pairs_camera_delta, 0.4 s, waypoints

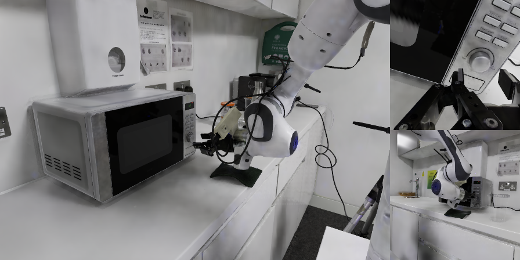R 16 39 942, -77 1 64, 52 -57 63, 50. Camera 395, 0 -96 -29

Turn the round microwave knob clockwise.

position x=+3 y=-11 z=-3 rotation rx=+1.1 ry=-0.7 rz=+1.2 grip=-1
